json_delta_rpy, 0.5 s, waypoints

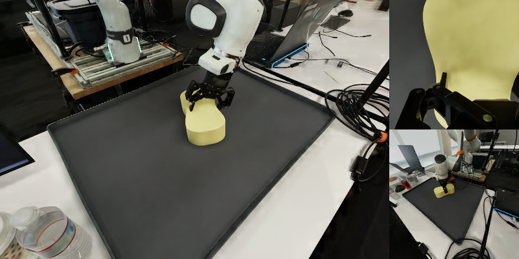R 574 -15 46, -13 -26 -96, 51 81 -29, 88. Camera 920 -363 465, -52 47 -72, 66 75 1

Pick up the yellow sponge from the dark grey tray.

{"arm": {"position": {"x": -29.2, "y": -27.2, "z": 7.7}, "rotation": {"roll": 23.8, "pitch": -12.5, "yaw": -2.4}}}
